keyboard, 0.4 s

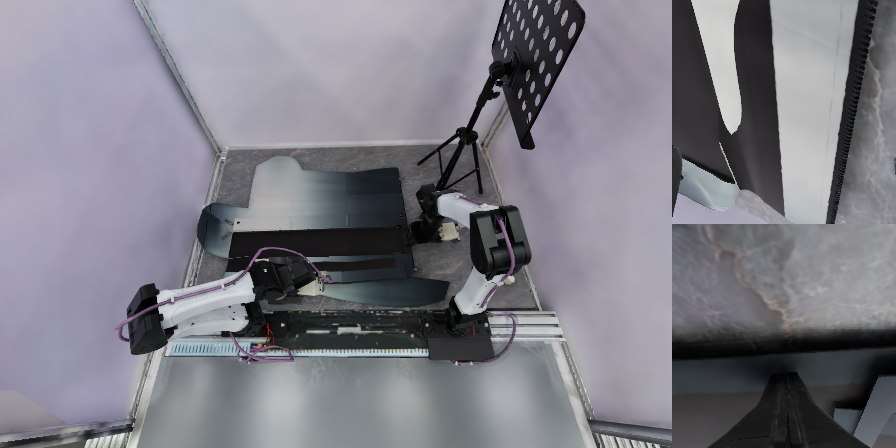R 224 923 443, -7 99 -7, 3 -7 -100, 0. L -209 867 310, -2 88 48, -2 48 -88, 86. Camera 944, -3 87 50, 100 3 0

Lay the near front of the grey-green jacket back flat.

R> w1 L> f11 w24
